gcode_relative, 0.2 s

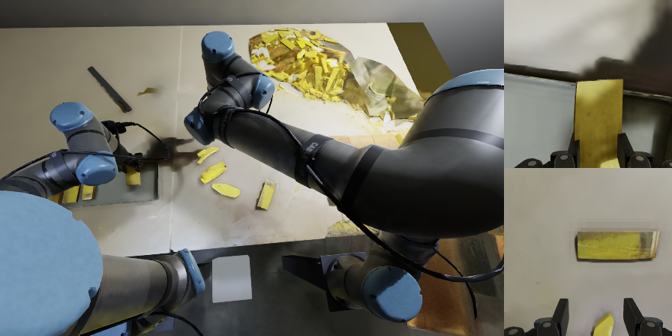R 571 56 121, 5 0 -100, -77 -64 -4, 52. L 425 404 47, -3 3 -100, 16 -99 -3, 35. Camera 130 20 765, 36 -7 -93, -8 -100 4

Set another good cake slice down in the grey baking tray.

T1 G91 G1 X-34.3 Y38.0 Z-21.7 A0.1 B1.5 C-2.5 S52.4
T2 G91 G1 X-15.6 Y45.3 Z0.4 A-0.9 B-0.6 C-3.0 S0.2
